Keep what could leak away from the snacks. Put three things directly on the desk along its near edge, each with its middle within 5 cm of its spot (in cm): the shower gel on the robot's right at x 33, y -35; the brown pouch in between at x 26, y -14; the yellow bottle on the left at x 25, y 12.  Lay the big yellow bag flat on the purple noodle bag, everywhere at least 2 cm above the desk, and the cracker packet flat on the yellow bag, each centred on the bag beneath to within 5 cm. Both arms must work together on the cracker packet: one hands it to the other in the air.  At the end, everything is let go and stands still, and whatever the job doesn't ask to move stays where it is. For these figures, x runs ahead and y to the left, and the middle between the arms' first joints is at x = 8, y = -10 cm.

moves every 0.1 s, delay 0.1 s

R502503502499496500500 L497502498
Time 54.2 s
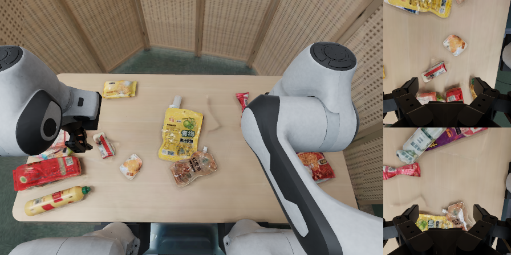C568 R554649309499600502501502400085e557567189 L425651304500600499504499400085e431566186

R505507505498491501500 L494505495
R508512509497485501500 L490508492499498500500
R512517513495480502500 L486511489
R514521516494476502500 L481516484499497500500
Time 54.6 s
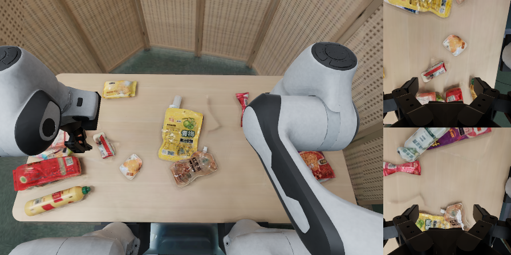C568 R555651310497600501512501401085e557566191 L424651304500600499506498400085e431566186

R515523518493474502500 L477519481
R515523519492473502500 L474522478499497501500
R515523520492473502500 L472523477499498501500
R515523521492472502500 L471524477500498501500
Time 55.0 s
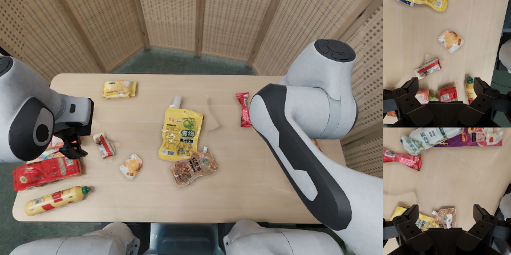C568 R559656313495600495534497406085e560562199 L419655300501600496510496401085e432567185

R516523521493472501500 L471525477500498501500
R516524521493472501500 L472525477500498500500
R516524520493472501500 L472525477500498500500
R516523520493472502500 L472524477500498501500
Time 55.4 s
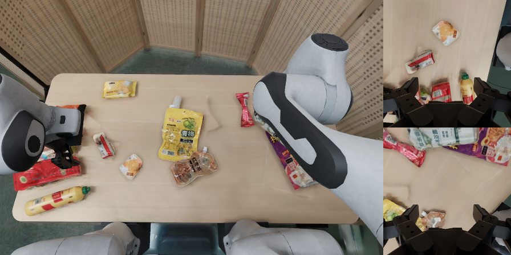C568 R563662318495599488558493419085e561560212 L412661294502600494513494401085e433568183

R517523520493472502500 L473524477500497501500
R518523520493472501500 L473524477
R518524520492472501500 L473524477500498501500
R517524520492472501500 L473525477500498501500
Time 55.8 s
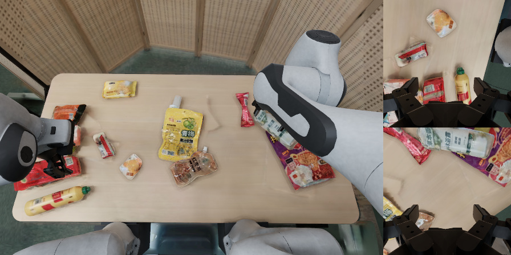C568 R567668322497598482578491438085e561558223 L404667288502600493518492402085e435569182

R517524520492472501500 L473525477500498500500
R518524520492472501500 L474525477500498500500
R519524520492471501500 L474525477499498500500
R519524519493471501500 L474525478499498501500
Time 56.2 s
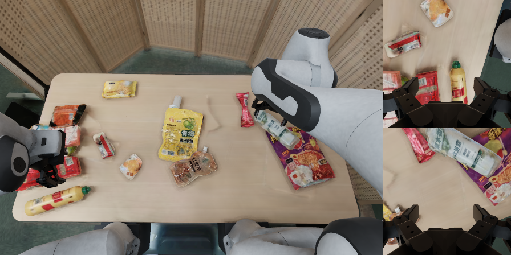C568 R571674327501597476592490462085e560559235 L397673282503600492521491403085e437569182

R519524519493472501500 L473526478499498501500
R519524519493472501500 L473527478498498500500
R519524519493472501500 L473527478498497500500
R519524520493472501500 L473527478498497500500
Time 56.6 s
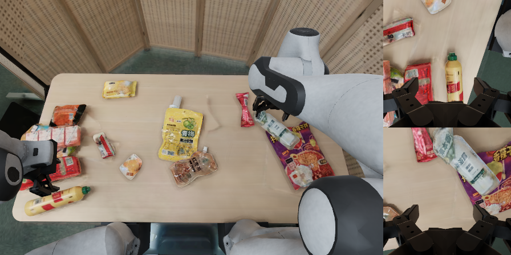C568 R576680331506596471599491489085e558561246 L389678276503600491525491404085e438568183

R519524520492472501500 L473527478498498500500
R520524520492472501500 L473527477498498500500
R520524520493472501500 L473528477497498500500
R516519515495480500500 L481522483e489491517
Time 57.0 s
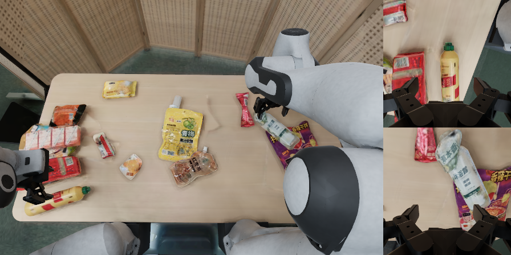C568 R580687337513594468598493521085e556564255 L381685269504599490530489405085e438566188

R516518514495481500500 L482521484e488492517
R516516513495481500500 L484519486498500500500
R515514512495482501500 L485516488
R514515511495483501500 L486514489499500500500
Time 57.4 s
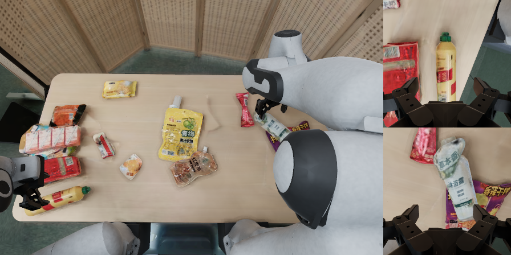C568 R583691340518593467592495538085e555567261 L377689265505599489532488406085e436564191

R513514511496485501500 L488512490
R512514510496486500500 L489511491
R511513509496488500500 L489510492499501500500
R509510507497491500500 L491508494
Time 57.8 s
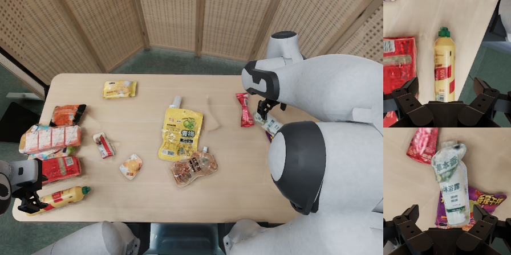C568 R585694342522592467586498550085e555568265 L375691264505599489533488406085e434563194

R509509507497492500500 L491508493498501501500
R509509507498491500500 L490508493
R510510507497490500500 L489508492498500501500
R508509506498492500500 L490507493
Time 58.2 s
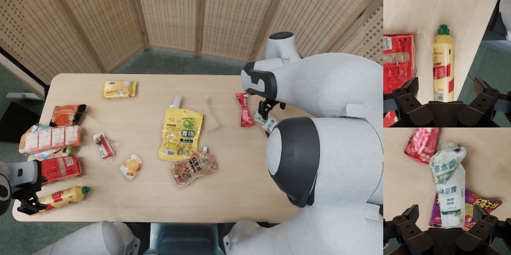C568 R586695344524591467583499556085e555569267 L374692263505599488533487407085e434563195

R507507504498495500500 L491506495
R506506503499497500500 L492505496e493498504
R505504503 L493505496e493499503
R505504502 L495504497
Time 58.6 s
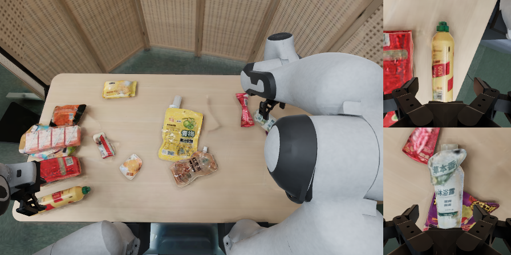C568 R587696344525591467581499559085e555570268 L373693262505599487534486407085e433562196

R505504502 L496504499
R504504502 L497503500
R503503501 L498502500
R501502501
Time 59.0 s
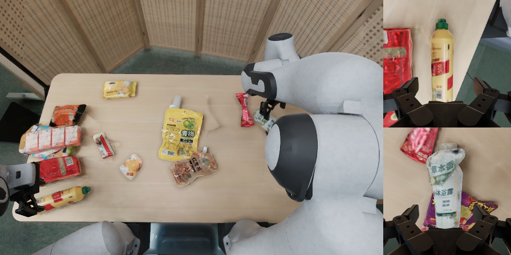C568 R588697345525591467580500560085e555571269 L372694261505599487533486407085e432562196

hold
hold
hold
hold
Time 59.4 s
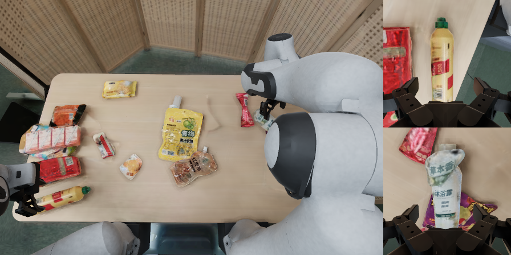C568 R588697345525591467580500561085e555571269 L371694261505599486533486407085e431562197

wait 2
R502506497 L499508500
R503514495 L498517500
R506526492500499500500 L497531498500501500500
R508537488 L497544497
R508537487 L498544496
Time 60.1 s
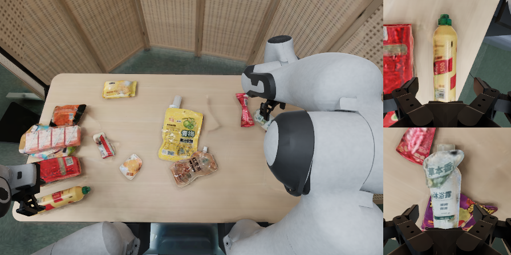C568 R589701345526591468579499561085e555572271 L370698262504599488534488407085e429561201

R509539485499499500500 L499548493
R509538484 L499550492498502499500
R506527488 L500538493498502499500
R505522489 L502533493498502498500
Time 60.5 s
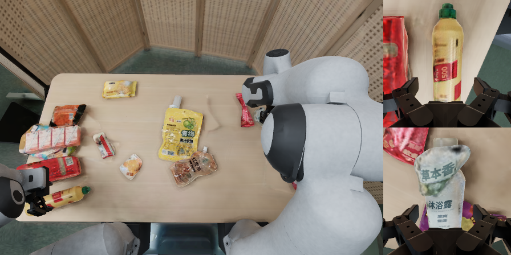C568 R592713341526591467579500562085e556575275 L369712261503599488533488407085e419559217

R504518491 L502528495
R503515492 L501523497
R503514491 L501520496
R502510493 L500514496
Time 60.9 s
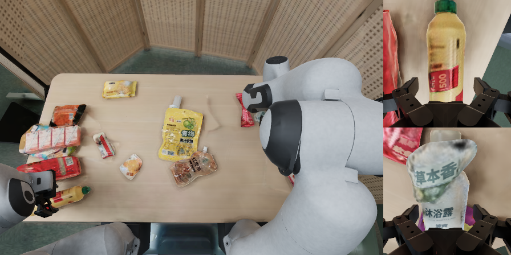C568 R594718339526591467579500562085e556577278 L370718260504599487533486406085e414560228

R501506494 L500509497
R500503495 L500505499
R499501496 L500502500
R499501496
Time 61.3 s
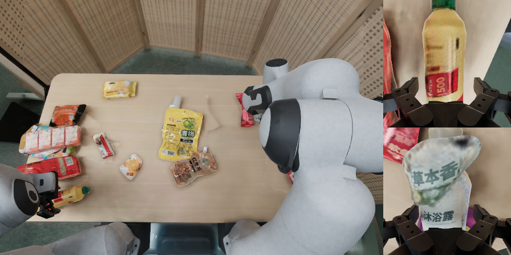C568 R594719339526591467579500562085e557578278 L370720259504599486532486406085e413561232

R499501496
R499500496501500500460 L500501500501500499460
R500500497501500500460 L500501500500500500460
R500498498500500500460 L500501500500500500460
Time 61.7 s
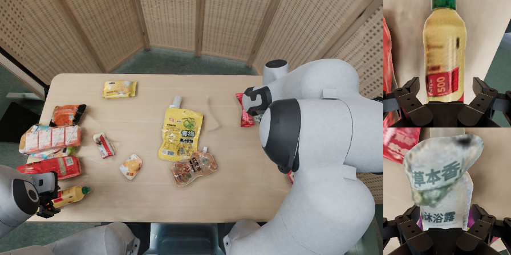C568 R594720338526591467578500562072e557578278 L370720259505599487532486406073e413561232

R500497498500500500460 L500501500500500500460
R500497499500500500460 L500500500500500500460
R500497499500500500460 L501501499500500500460
R500497499500500500460 L502501498499500500460
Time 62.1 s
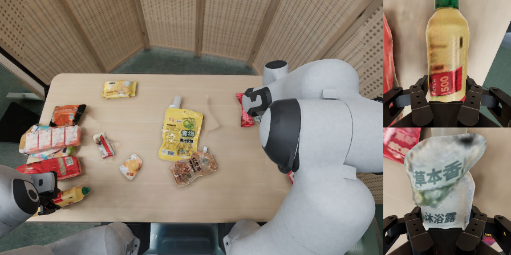C568 R594720338526591467578500562064e557578278 L369720260504599487532487406052e413561232

R500497499 L502501498499500500460
R500497499 L502501498499500500460
R500497500 L502501498
R500498500 L502501498
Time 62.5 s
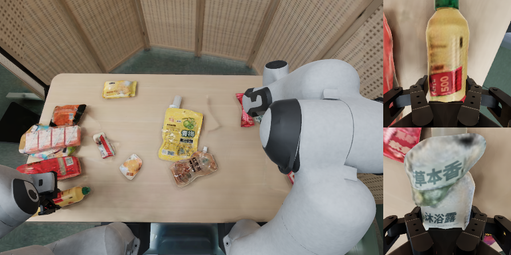C568 R594720338526591467578500562063e557578278 L369720260504599487532487406052e413561232

L502501498
L502501498
R500491500 L502493498
R500484500 L502486498
R499469500 L502470498
R499457499 L501455499
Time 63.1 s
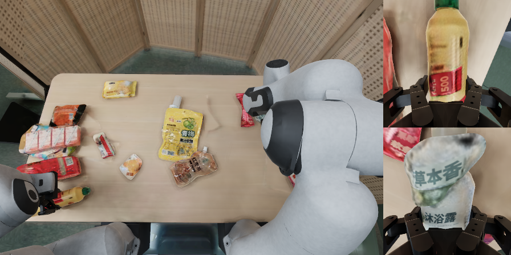C568 R594718338526591468578499562063e557576276 L370720259504599486530485406052e413560230

R499457498 L499451501502497500490
R499461497 L498451502503497501490
R498476496 L499463501503497502490
R498488496 L500474500502498502490
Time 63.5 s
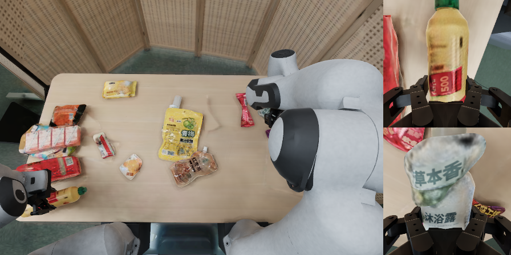C568 R594706339526591468579498562063e557572270 L370711259506599486530484406052e418559218

R498497496 L501484499501498502490
R499501497 L502490497
R499501498 L502492496
L502492496
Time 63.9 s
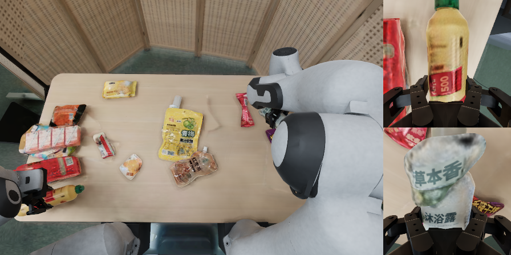C568 R594704338526591468579499562063e557570268 L369708260506599488530486406052e421559212

L501492497
L501493499
L501495500
R499501502 L501497500
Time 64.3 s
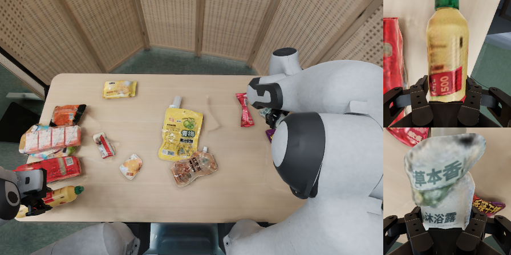C568 R594704337526591467578500562063e557570268 L370706259505599487532486406052e423559209

R499501502
R499501502
R500501502 L499502500
R500501502 L499502500
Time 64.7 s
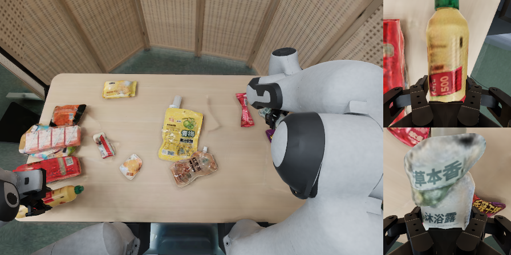C568 R594704338526591467578500563063e557570268 L370705259505599488532487406052e424560207

R501501502 L499502500
R501501501 L499502500
L499502500
L499502500
L499502500
L498501501
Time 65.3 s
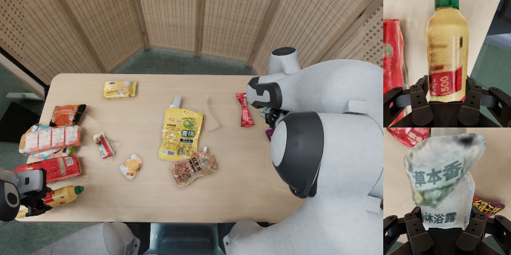C568 R594704338526591467578500563063e557571269 L370705259505599487532486406052e424560207

L498501501
L498500502
L497500502
L497499503
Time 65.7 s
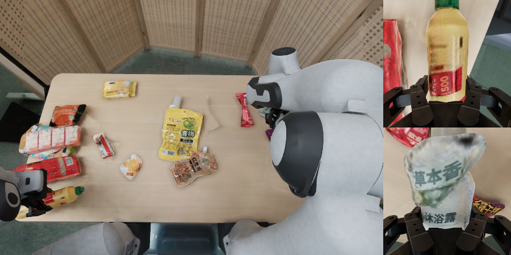C568 R594704338526591467578500563063e557571269 L370706259505599487532486406052e423560208

L498499503
L499500502
R492500492501504500490 L510500508498502500490
R485500483502507501490 L521501513496504499490
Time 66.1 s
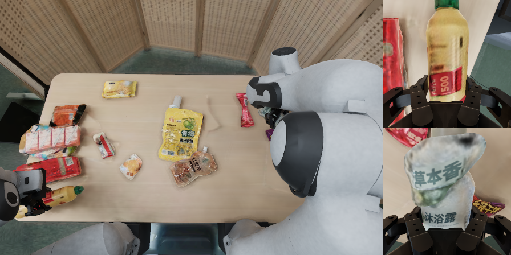C568 R594704338526591467578500562063e557571269 L370705259505599487532486406052e423560208

R477500473503510501490 L533501519494507499490
R472499463504512501490 L543501521493508498490
R468497458506513501490 L548501521492508497490
R473495464506511502490 L539500514493505497490
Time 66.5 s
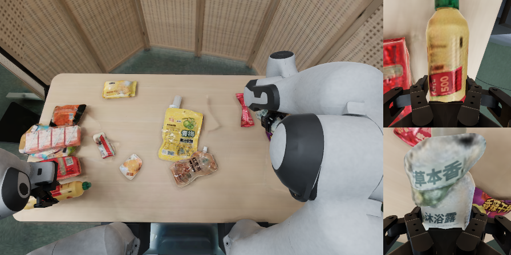C568 R589706333523591465584500555063e557570267 L377706266502598482524482405052e423559211

R472494464507511502490 L540500510493505497490
R471495463508512502490 L542500506493505497490
R468496459508513502490 L547500506493505497490
R472496465507511502490 L541500503494504497490
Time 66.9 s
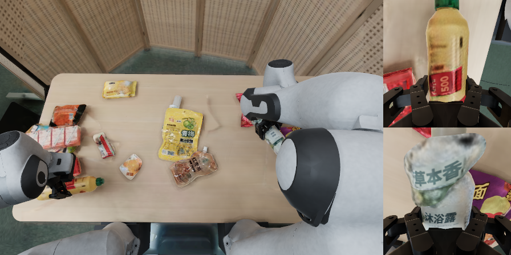C568 R582706324518592465589499545063e556566260 L388706271502597476517476404052e423559213

R471496464507511502490 L543500499494504497490
R469495463508512502490 L545500496494503497490
R466496460508513501490 L550500494494503497490
R471496465508511501490 L543500493495503498490
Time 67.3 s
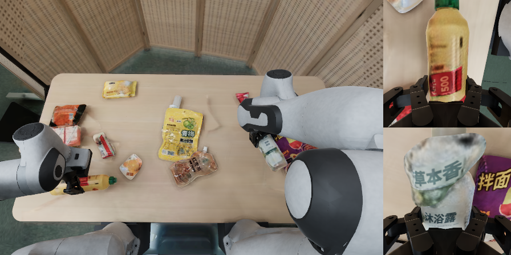C568 R575706314513593466594499534063e557563252 L400706274501596472511472405052e424559215

R470495464508511501490 L544499491495503498490
R469495464508512502490 L546499488495502498490
R467496461508513502490 L550499487495502498490
R472496467508511502490 L542498487496502498490
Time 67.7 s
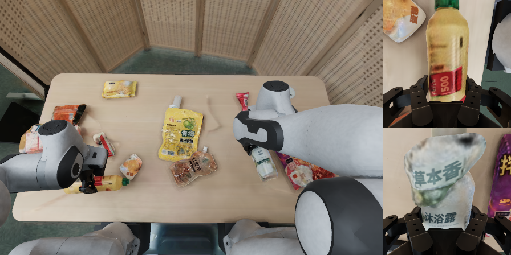C568 R568706305509594468597499523063e557560244 L412707274500595468506468405052e424558217

R471499465508512501490 L540503486496502498490
R470501463508513501490 L539509486496501498490
R468504461508513501490 L539513485496501498490
R472516466508511501490 L529524486496500498490
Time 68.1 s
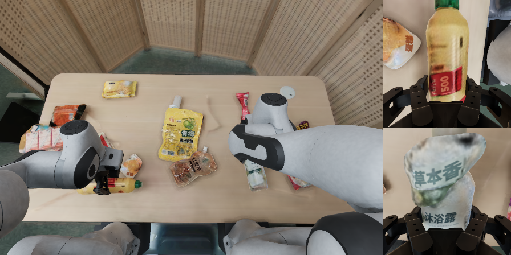C568 R560707296504596471599499512063e558559236 L424709272499594465502465406052e425558219

R478528473507509501490 L517533488497500499490
R486526482506506501490 L507530490
R492530489504504500490 L502526491497498499490
R496533495503502499490 L501521493498498499490
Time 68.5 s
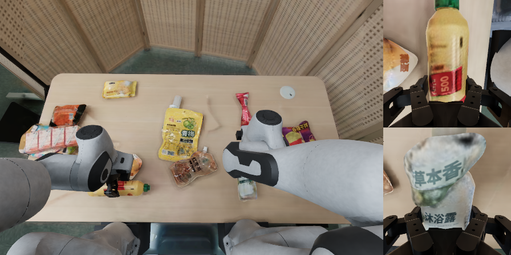C568 R554713289501597475600500504063e558559235 L430716270499593464501464407052e427558228

R498531498 L501513496
R499528497 L501507497
R499519498 L501503498
R498511500 L502501498
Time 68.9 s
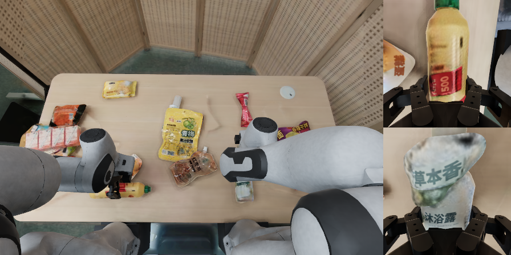C568 R554721288501597476600499502063e555560244 L429720269499593463502463407052e428559235

R498505502 L502501498
R497502502 L502501497
R497501502 L501501497499500498533
R497501501 L500501498499501498533
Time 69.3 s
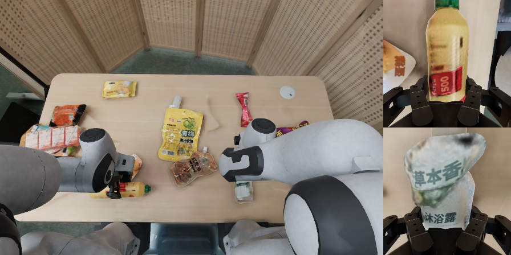C568 R554722288501597476600499502063e554561247 L430720269500593463503463407052e429559236

R498501500 L500500498500501499533
R499501498 L499500498500500500526
R500501497 L499500498500500500518
R501501497 L499500498500500500509
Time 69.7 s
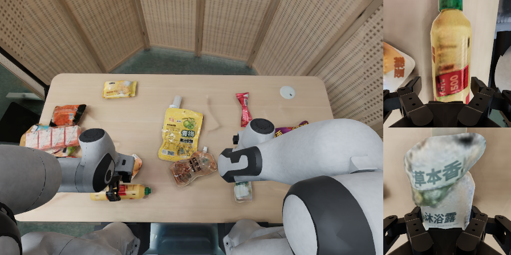C568 R553722289501597477600499503063e554561247 L430720269501593463502463407080e429559236

R501500498
R502500499
hold
hold
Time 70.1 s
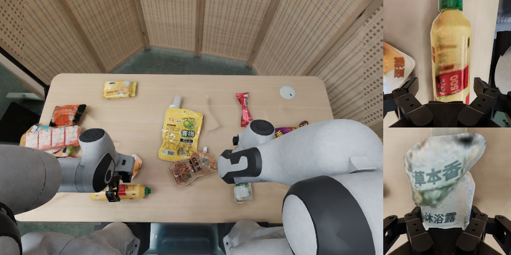C568 R553723288501597477600499503063e554561247 L430720269501593463502463407085e429559236

hold
hold
hold
R499499500500500500515 L500490504
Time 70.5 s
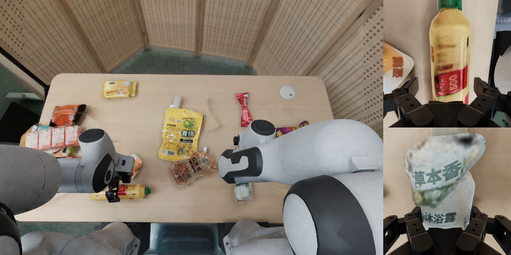C568 R554723288501597477600499503063e554561247 L430720269501593463502463407085e428559235

R499499500500500500515 L500480509
R500492502500500500515 L500466514
R500485503500500500509 L499454519
R500478505 L498449521
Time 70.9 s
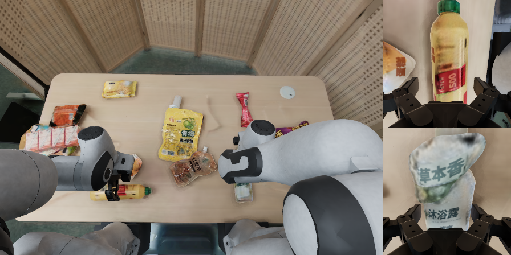C568 R553722288501597478600499503078e554561246 L430716270501593462501462407085e428559231

R497466508 L497453518
R495456512500501500500 L496461514
R493450515501502499500 L496468510
R483457519503504499486 L496478506499499503500
